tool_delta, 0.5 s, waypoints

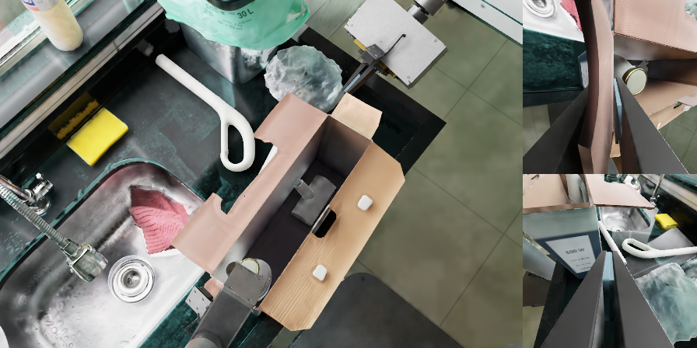R 158 750 424, -62 57 -53, -66 -1 75, 0. L -39 734 63, 17 87 46, 50 -47 72, 9. Camera 940, 0 94 33, 100 0 0

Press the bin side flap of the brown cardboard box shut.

R500500500500500500500 L499505504501501497494
